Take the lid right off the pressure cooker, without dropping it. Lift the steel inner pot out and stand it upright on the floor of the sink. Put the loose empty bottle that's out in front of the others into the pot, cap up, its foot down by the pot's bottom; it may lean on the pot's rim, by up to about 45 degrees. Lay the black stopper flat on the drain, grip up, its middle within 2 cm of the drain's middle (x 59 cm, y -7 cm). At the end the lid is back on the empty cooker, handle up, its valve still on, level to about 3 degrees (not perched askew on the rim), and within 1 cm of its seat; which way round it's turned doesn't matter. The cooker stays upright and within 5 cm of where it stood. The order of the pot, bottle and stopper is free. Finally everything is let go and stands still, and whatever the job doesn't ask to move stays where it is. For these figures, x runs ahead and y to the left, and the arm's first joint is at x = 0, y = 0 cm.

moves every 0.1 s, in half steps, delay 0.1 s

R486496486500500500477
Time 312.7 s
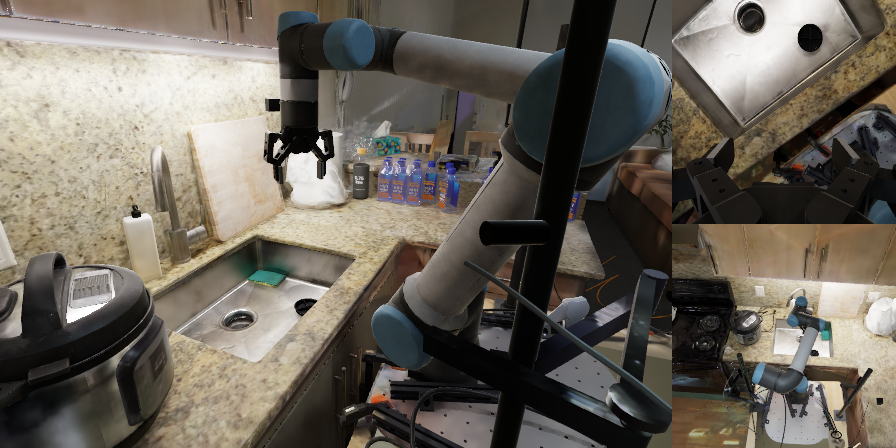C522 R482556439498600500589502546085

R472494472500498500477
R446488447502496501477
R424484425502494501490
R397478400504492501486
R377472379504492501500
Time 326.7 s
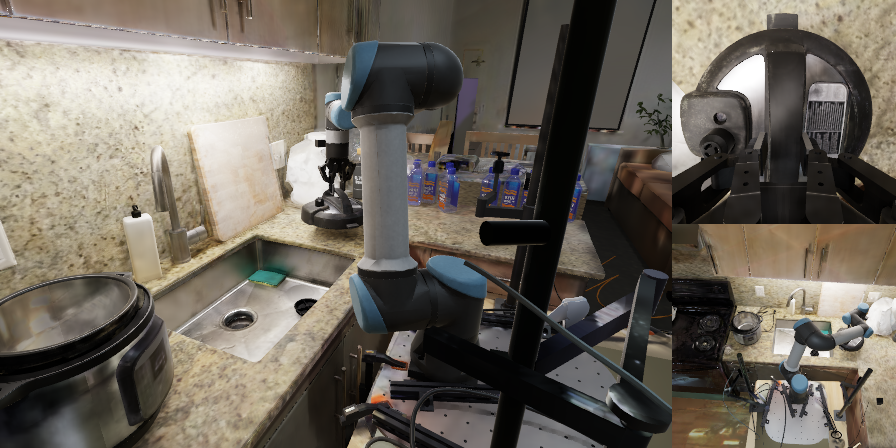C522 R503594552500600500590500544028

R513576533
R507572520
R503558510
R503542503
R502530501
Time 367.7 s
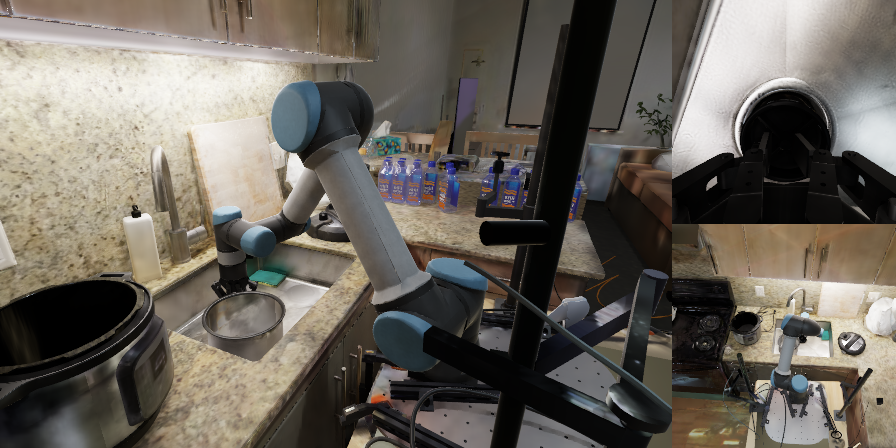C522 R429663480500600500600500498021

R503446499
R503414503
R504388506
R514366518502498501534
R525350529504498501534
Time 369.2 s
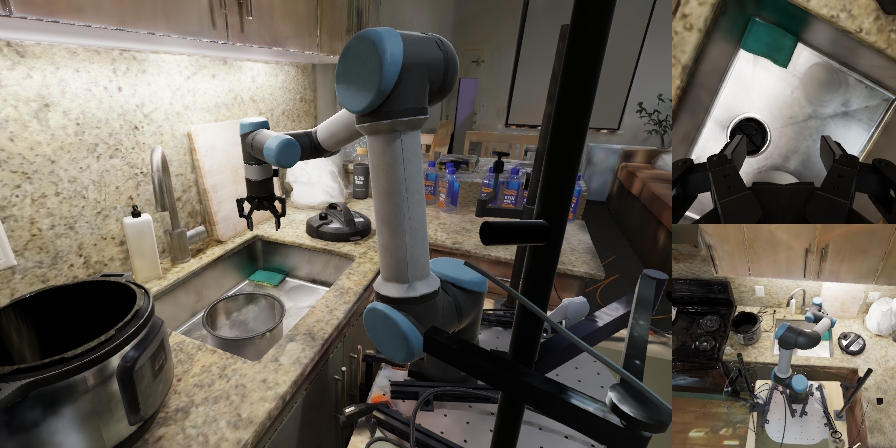C522 R451604499500600509600500503065

R658370596508496501500
R671386596506498500500
R681408596
R689424595
R695440595
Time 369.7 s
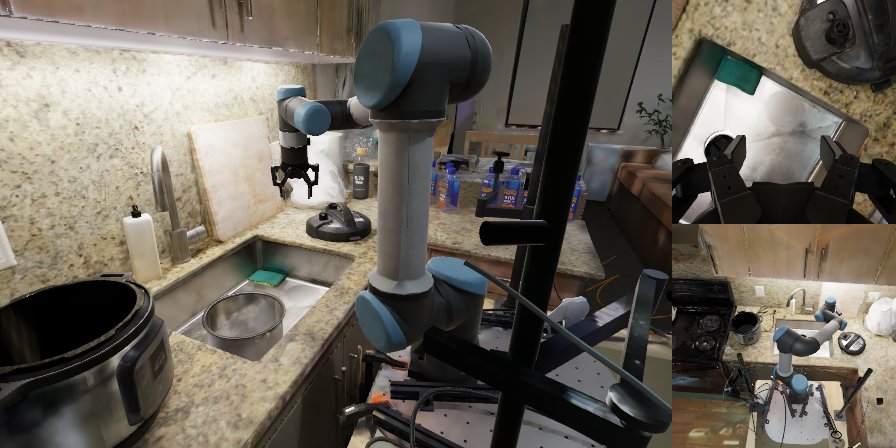C522 R475586513500599513600500505065

R697450594
R700456593
R703460592
R703462592
R703462592
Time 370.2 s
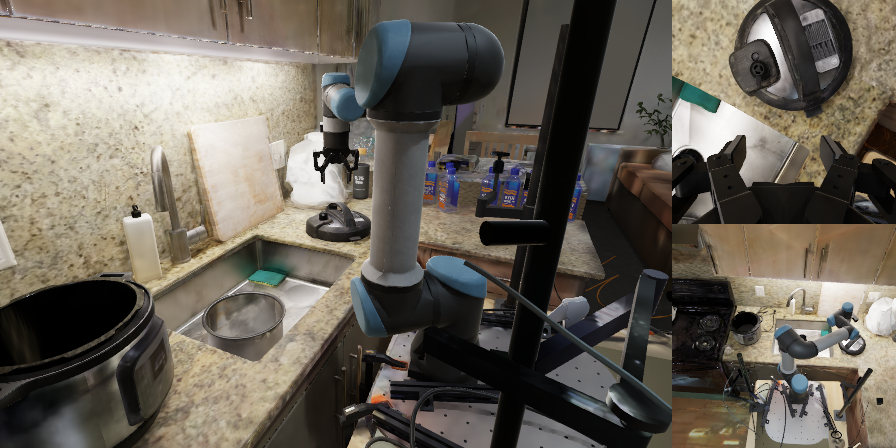C522 R504579528500599513600499505065

R703462592
R704462592
R704464592
R704466594
R703468596
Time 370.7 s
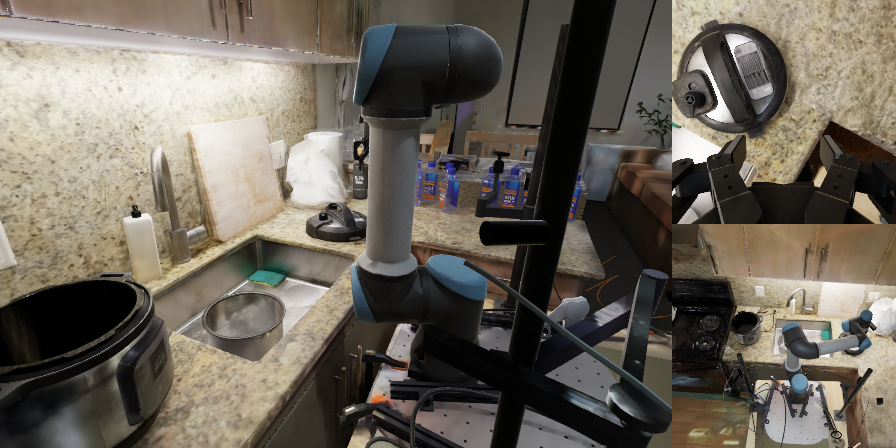C522 R535573542500599513600500505065

R702470600502502501500
R699474605502506501500
R697476611502510501500
R692482618503514499500
R690486625504518500500
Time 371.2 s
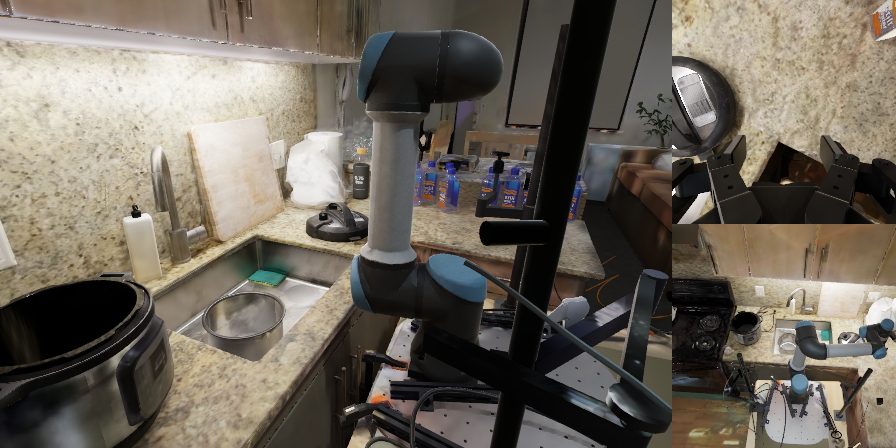C522 R564569557500599514600500503065

R685490632504522500500
R681494637506524500500
R676498643506528500500
R672502648506532500500
R658506645506534500500
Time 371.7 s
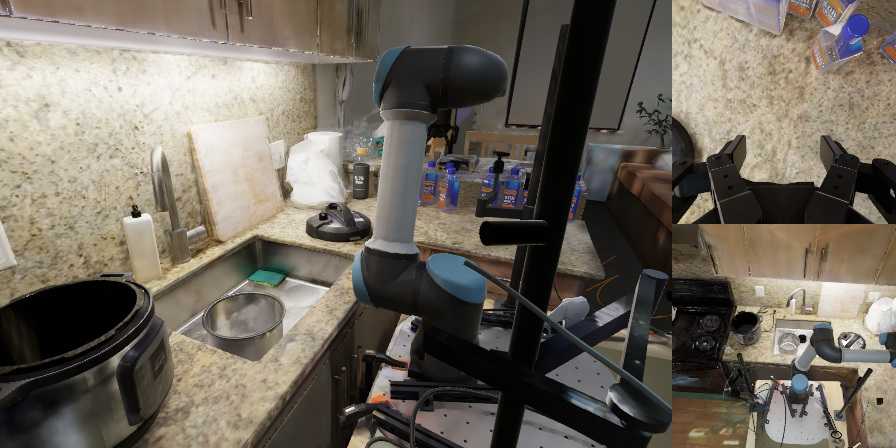C522 R591567577502599517600499491065

R646508638506534500500
R619510615506528500500
R597510593504524500500
R565508564503516499500
R541506539502510501500
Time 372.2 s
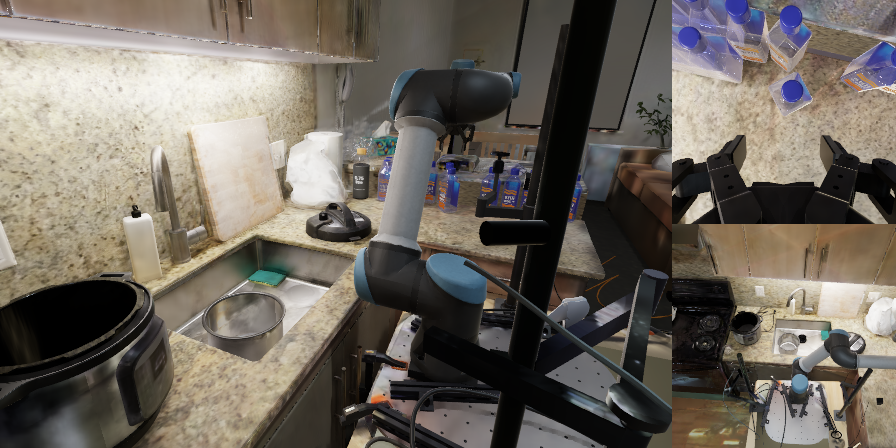C522 R611568596505598519597500476065

R524504520500506500500
R513504510
R509504505
R506504502
R504504501
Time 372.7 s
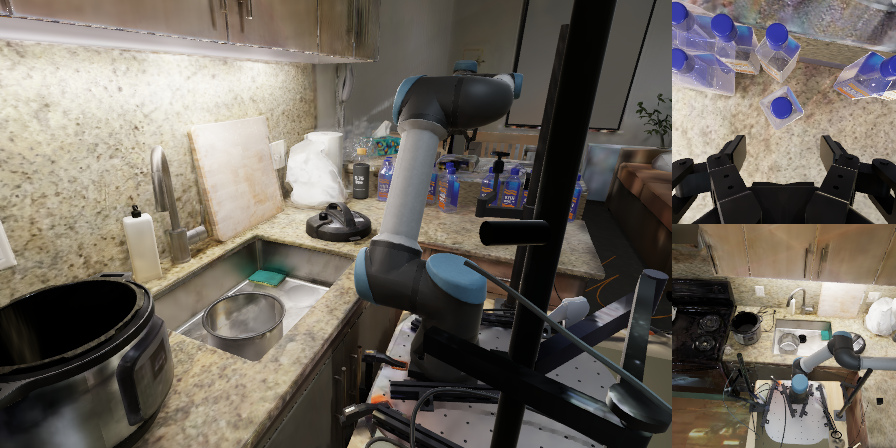C522 R615568600506598520596500473065

hold
hold
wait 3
R503520514500500500492
R506540530500500500492
R508566546500500500492
